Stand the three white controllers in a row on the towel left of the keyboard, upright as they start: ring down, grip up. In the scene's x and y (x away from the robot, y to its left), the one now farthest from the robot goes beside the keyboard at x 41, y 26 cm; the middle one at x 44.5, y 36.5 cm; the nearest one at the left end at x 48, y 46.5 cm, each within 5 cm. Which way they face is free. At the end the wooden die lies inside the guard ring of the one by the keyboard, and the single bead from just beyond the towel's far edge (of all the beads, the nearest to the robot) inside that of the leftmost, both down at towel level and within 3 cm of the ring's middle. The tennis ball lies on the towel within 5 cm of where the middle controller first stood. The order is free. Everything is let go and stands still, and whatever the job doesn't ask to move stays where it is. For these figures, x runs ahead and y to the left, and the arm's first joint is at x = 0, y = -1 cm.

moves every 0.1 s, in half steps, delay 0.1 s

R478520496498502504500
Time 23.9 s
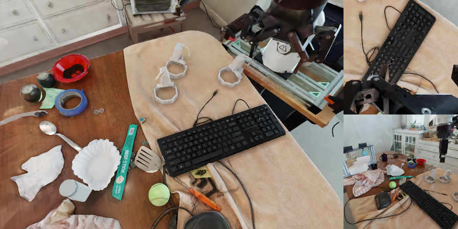C562 R557577316519598499577484438088e625492402

R456540492498504506500
R436558489496506510500
R422570491496508512500
R418574493498508512490
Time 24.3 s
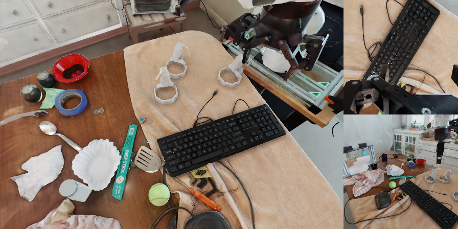C562 R549585314515599496575486436086e622492399

R418574495498508512490
R418572493498506514487
R418570493496506514494
R418568493496506514490
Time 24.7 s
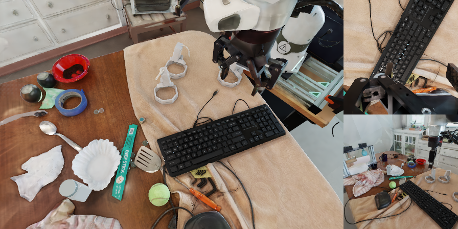C562 R539594312510599494573489433071e617492394

R418568493496504514494
R418566495496504514490
R418568493498504514494
R418568493498504514490
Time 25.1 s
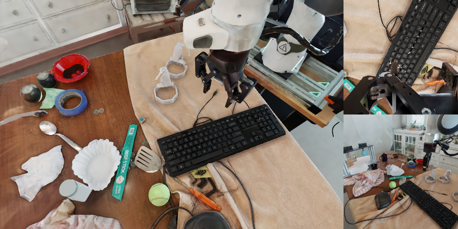C562 R529604311504600491571491430059e610493389

R416568493498504514494
R414566491496504514490
R412564489496506514494
R410564487498504514490
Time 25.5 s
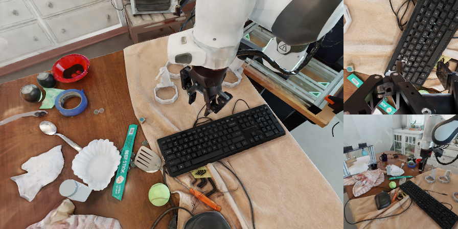C562 R519614310497599489568494427048e603496383

R408564485498504512494
R408564485498504512489
R406566485496506514494
R406566485496506514493
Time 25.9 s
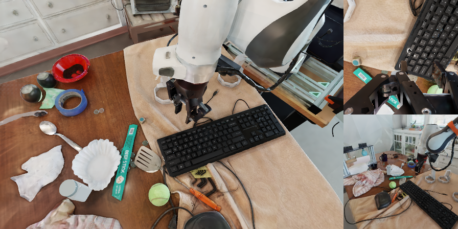C562 R508624308491599488566497425035e595500376

R408568483496506514500
R408568483496506512500
R410564481496506512500
R430546485496504508500
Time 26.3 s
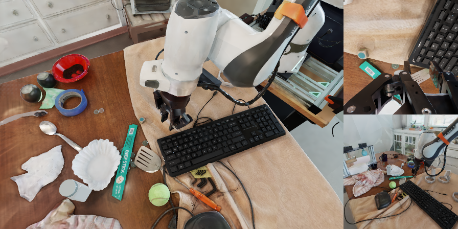C562 R497634306484598486564499423033e587506370

R436542485496504506500
R442534486
R444530486
R450526486
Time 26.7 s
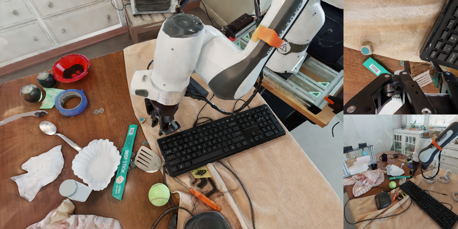C562 R490640306482597486562500422033e582511367

R456524486
R462520486
R468518488
R470514488
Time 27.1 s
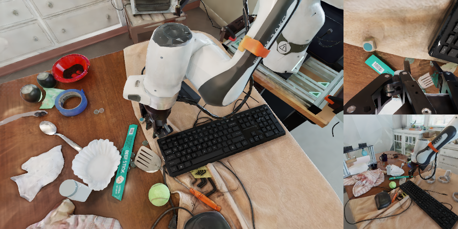C562 R486644305482597487561501421033e578514364

R472514488
R472512488
R474512490
R478508490
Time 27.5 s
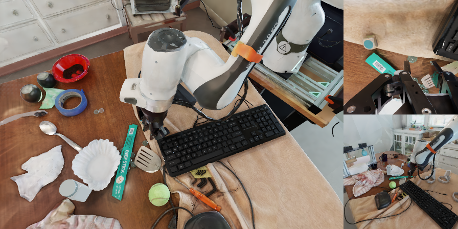C562 R483646304482597487561501421033e576516363

R482504492
R486502492
R488500492
R490498492
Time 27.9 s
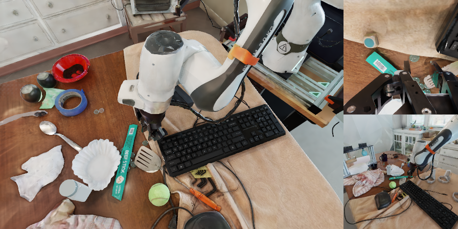C562 R482646304482597486562501421033e575518363

R490498494
R494500498
hold
hold
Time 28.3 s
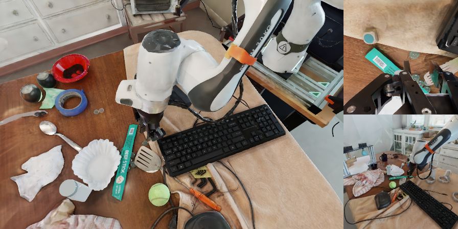C562 R481646303482597485562500422033e575518363

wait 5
R496522498502498500500
R492540496
R488552494502496500500
R488546492
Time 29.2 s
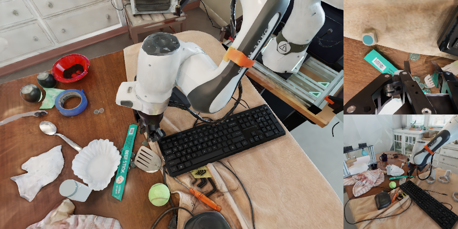C562 R481650303482597485563500422033e573520362

R486542492
R486532492500496500500
R486526494
R488522494
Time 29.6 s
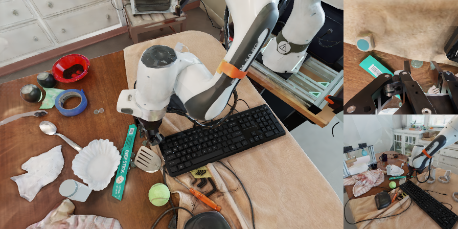C562 R480656302482597486564500423033e571524361

R490520494
R494518496
R496516496
R496512496
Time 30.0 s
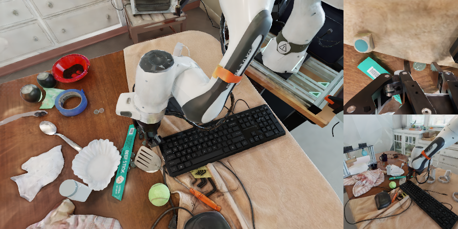C562 R479658302482597485564500424033e569526360

R496510498
R498512498
R500512500
R500512500
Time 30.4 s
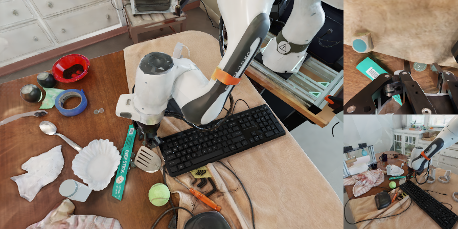C562 R478659302482597485564500424033e569527360

R502512502
R502510502
R502510502
R502510502
R502510502
R504510502
R504510504
R504508504
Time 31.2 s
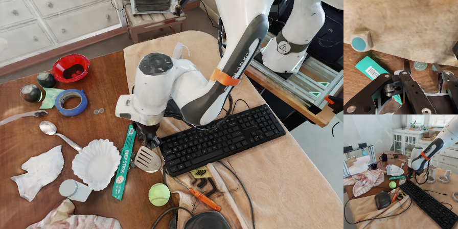C562 R478659301482597485565500424033e568527360

R506508504
R506508504
R506506504
R506504504
R506504504500500500493
R506504504500500500493
R506502506500500500492
R504502508
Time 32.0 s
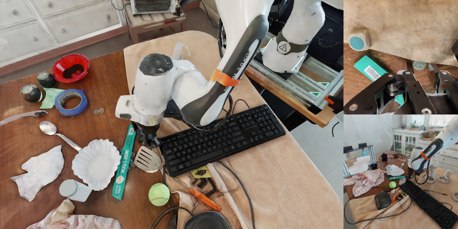C562 R478659301482597484565500424025e568527360

R504502508502500500475
R504502510502500500478
R504502510502500500481
R504502510502500500482
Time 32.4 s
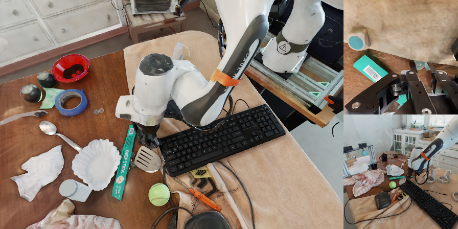C562 R478659301482597484565500424018e568527360

R504502510502500500482
R504502510502500500482
R504502510
R504502510
R504502510
R504502510
R504502510
R504502510
R504502510
R504502510
R504502510
R504502510
R504502510
R504502510
R518462518
R530420528
R560390520504500498490
R588364511504500496490
R584382505504500494490
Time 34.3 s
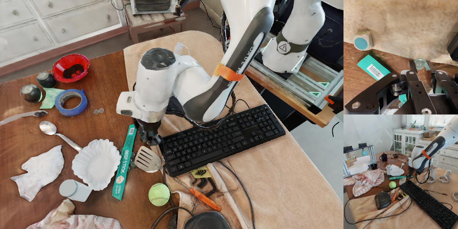C562 R481653302482597484565500424018e572522361

R594408493506502494490
R596436485508506494490
R600456477510506494490
R602466469510506494490
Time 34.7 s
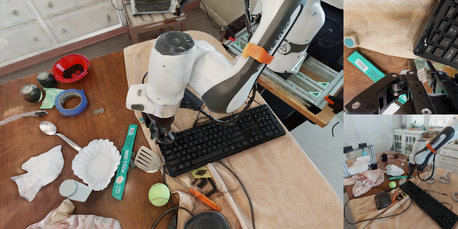C562 R493644298485598485566498425018e580514363

R602468467510506494490
R598468467510508494490
R594466469510508496490
R592466469508508496490
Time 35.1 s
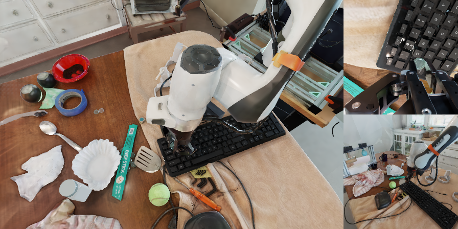C562 R507645289489599488566498425018e585512360

R592466469508508496490
R592466469510508496490
R592466469510508496490
R590464467510508496490
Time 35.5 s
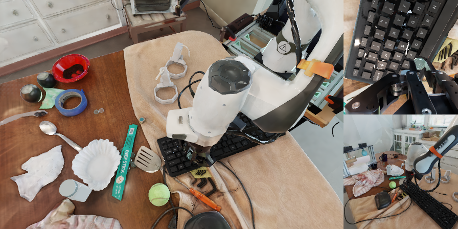C562 R520645282492599490565498424018e589511357

R588466467510508496490
R588466467508508498490
R586466467508506498490
R588466465508506498490
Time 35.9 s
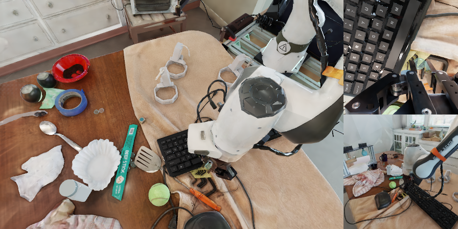C562 R533644274494600492564498423018e594511355

R588466465510508496490
R586466463510508498490
R584466459510508498490
R582466457508508498490
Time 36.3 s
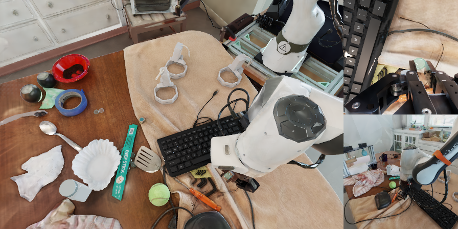C562 R546644268498600495563497423018e598511353

R580466455508506498490
R578468455508506498490
R578472453510508498490
R576474451510508498490
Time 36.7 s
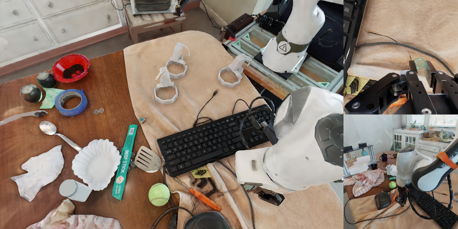C562 R559643261501600497563497423018e601511351

R576478447510508498490
R576482445510508498490
R576484445510508498490
R576484443508508498490
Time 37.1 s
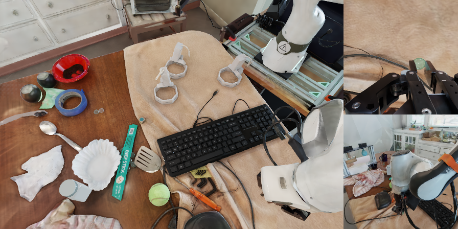C562 R572642254504600500563498422018e604512348

R578484443508508498490
R578482443508510498490
R578482443508510498490
R580482441508510498490
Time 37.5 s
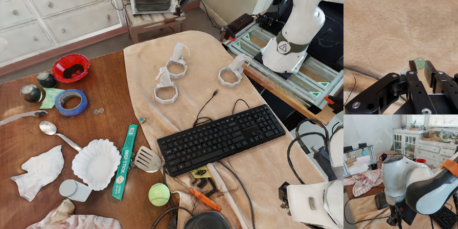C562 R584643247506600502562498422018e607515343

R580482441508510496490
R582488441510510496490
R580492441510510496490
R580498441508510498490
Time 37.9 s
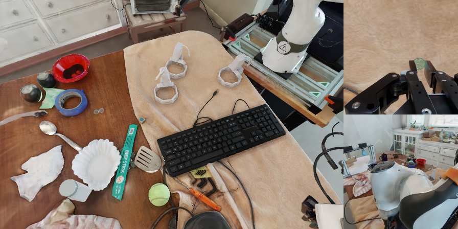C562 R597643239509599505561498421018e610519339

R566520447506508498490
R550534458506508500490
R534542468506508502490
R524538474504508502490
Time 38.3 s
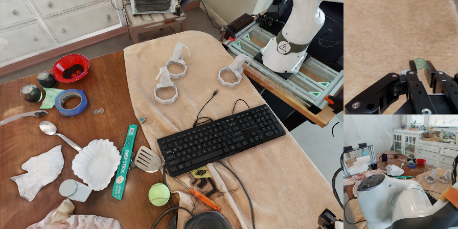C562 R606649234511599507561499421018e612525334

R514520476502508504490
R508512478500508504490
R504504478500508504490
R504502480500508504490
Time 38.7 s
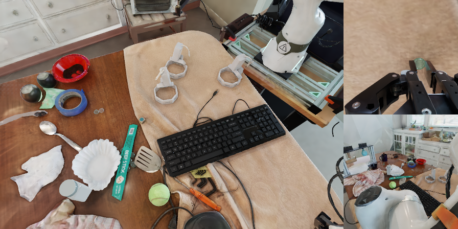C562 R608656233511599508561500421018e612529330

R504502482498508504490
R504502484498508504490
R504502484498508504490
R504502484498508504490
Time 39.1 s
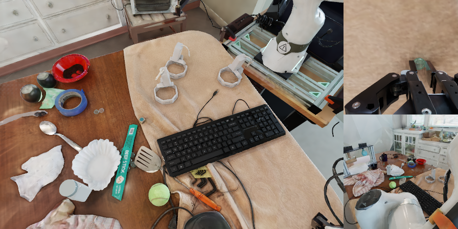C562 R607658233511599508561500421018e612531329

R504506484498508504490
R504506484498508504490
R504506484498508504490
R504506484498508504490
R504506484498508504490
R504506484498508504490
R504506484498508504490
R504506484498508504490
R504506484498508504490
R504504484498508504518
R504502484498508504518
R504502484498508504518
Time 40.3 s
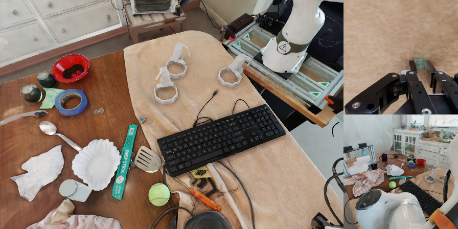C562 R607658233511599508561499421026e612531329

R504500486500508504510
R500454490500508504500
R496410492500508504500
R468386512500506506500
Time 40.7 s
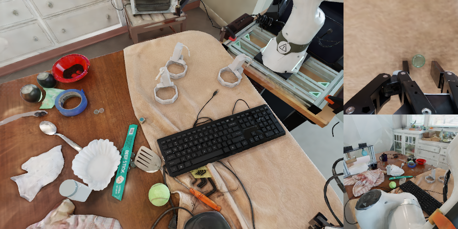C562 R607657232511599507561499421036e611530330

R440372540500504506500
R419392563502504506500
R411422581502500504500
R413448589
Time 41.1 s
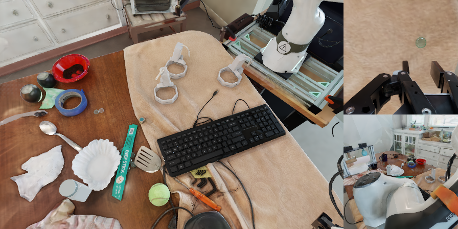C562 R598645234510599505560498420036e610524335

R419466589502498504500
R423470583502496504500
R425470575498496506500
R425468571498496506500
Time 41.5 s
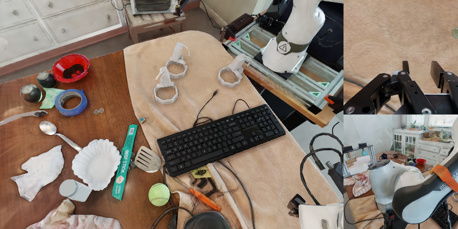C562 R585644244510599507562500421036e605519340

R423468571496496506500
R423468571496496506500
R421468571496498506500
R421468571498498506500
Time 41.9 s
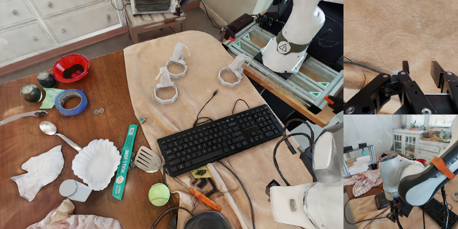C562 R573644253509599506563499423036e602516344

R423466569498496506500
R423466569496496506500
R423468567496496506500
R423468567496496508500
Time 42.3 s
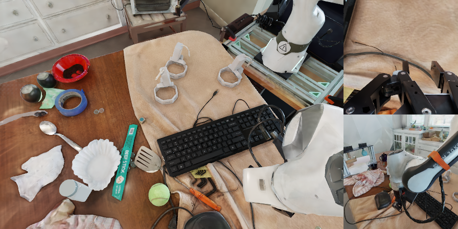C562 R560644262508600506565499424036e599514348

R423468567496496508500
R423468567498496506500
R425468567498496506500
R423468565498496506500
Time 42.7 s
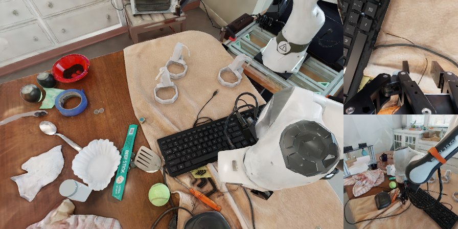C562 R548644270507600505566499425036e596512351

R423470565496496508500
R423470565496496508500
R423470565498496508500
R423468565498496506500
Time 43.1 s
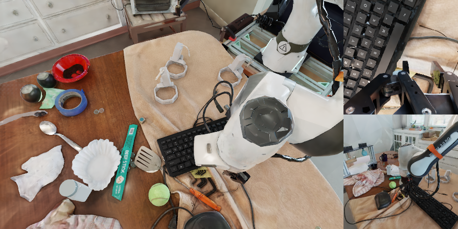C562 R536644279506600504568499427036e592512354

R423468563498496506500
R424468561498496506500
R422468559498496506500
R422470557498496506500
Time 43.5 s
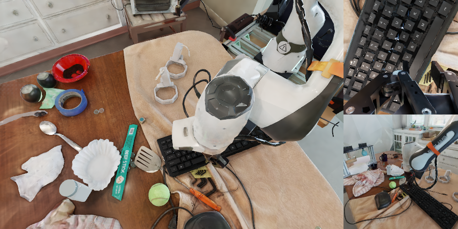C562 R524644288505600504569499428036e589512357

R420470555496496506504
R418470553496496506500
R416470551496496506500
R416472547498496506500
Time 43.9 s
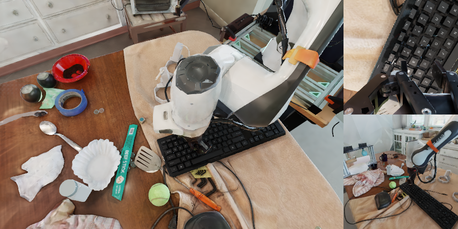C562 R512643298504600503571499430040e585512360

R414474545498498506500
R414478543498498506500
R412482543
R410486545498496504500
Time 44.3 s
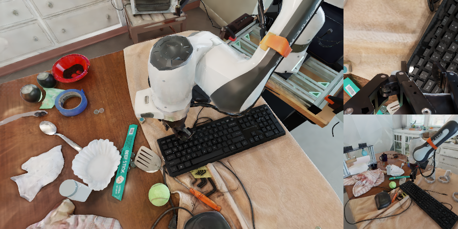C562 R499642308502600502573500431040e581513363

R410486543
R410492543
R416494539498498502500
R426496533
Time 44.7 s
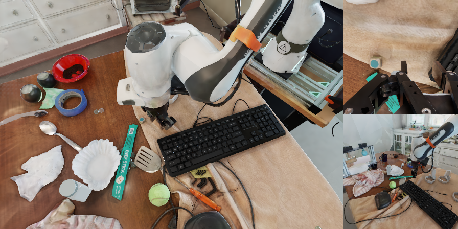C562 R488643315500600500574500432040e576516365

R438494526
R456490514
R464490508
R470488506
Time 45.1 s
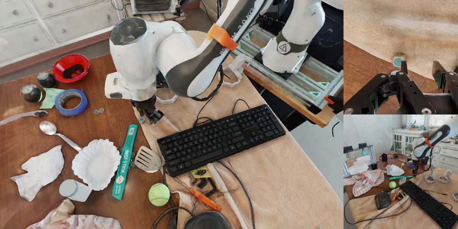C562 R481646319500600500574500433040e572519366

R472488506
R474488506
R476488506
R478486506
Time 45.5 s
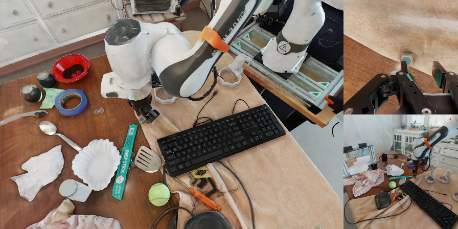C562 R478647321500600500574500433040e570521366

R478486506
R478484506
R482482504
R488480500
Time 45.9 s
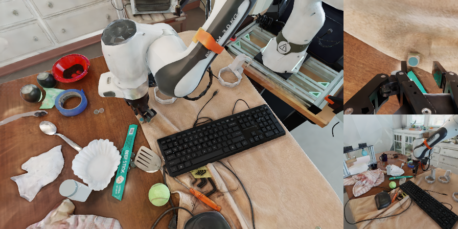C562 R476648322500600500574500433040e569522366

R492478498
R494476496
R494476496
R494476496
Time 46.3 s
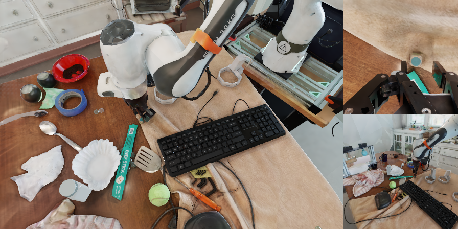C562 R476648322500600500574500433040e569522366

R494478498
R498484500
R500492500
R504496500
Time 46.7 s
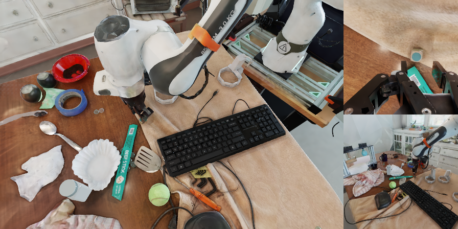C562 R474646322500600500574500433040e569522366

R506498500
R506498500
R504498500
R504498502
